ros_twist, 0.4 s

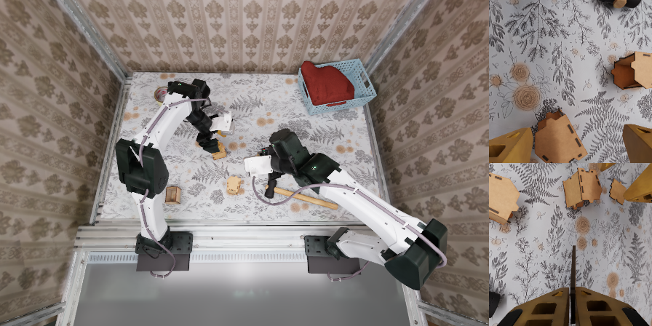R 272 -33 185, 39 50 -78, 84 16 52, 2. L 352 106 137, -24 -51 -82, -97 13 20, 64. Camera 23 21 850, 33 0 -94, 2 -100 1

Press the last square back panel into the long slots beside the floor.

right_twist: {linear: {x: 0.032, y: -0.111, z: -0.029}, angular: {x: 0.12, y: 0.79, z: -1.41}}
right_gripper: {position: 0.000}
left_twist: {linear: {x: 0.119, y: 0.059, z: -0.040}, angular: {x: 0.66, y: 0.20, z: 1.12}}
left_gripper: {position: 0.064}
